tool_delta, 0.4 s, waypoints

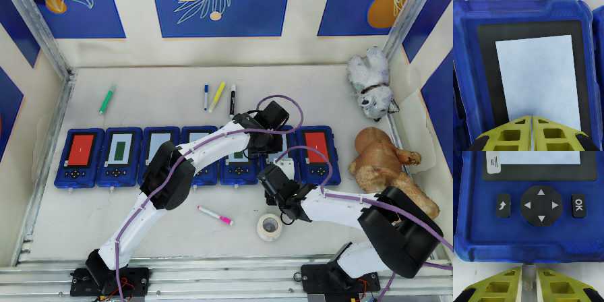R 151 948 421, 0 81 59, 100 0 1, 10. L 139 930 552, 36 88 31, 93 -34 -13, 0. Camera 970, -1 87 50, 100 1 0

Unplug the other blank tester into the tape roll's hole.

R492506430499492496490 L510510477499501500500
